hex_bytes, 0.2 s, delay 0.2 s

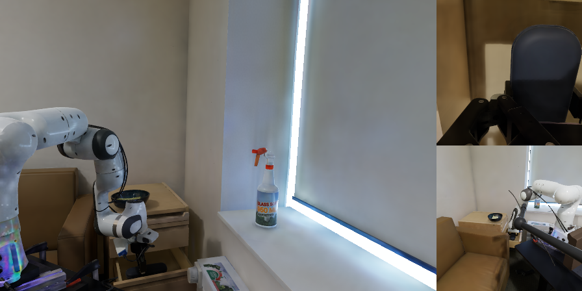R -325 735 1278, 6 99 9, -42 -6 91, 61. Camera 498, 0 11 99, 100 -3 0

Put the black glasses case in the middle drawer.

8127ED8BB800800800C2F
